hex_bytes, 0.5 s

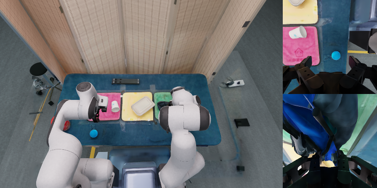R 220 1191 566, -53 83 14, 15 26 -95, 30. L -273 942 422, 0 100 0, 1 0 -100, 85. Camera 1251, 1 85 53, 100 -1 0

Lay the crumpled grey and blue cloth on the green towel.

80080080B8047F4807FFF800800800800800800003
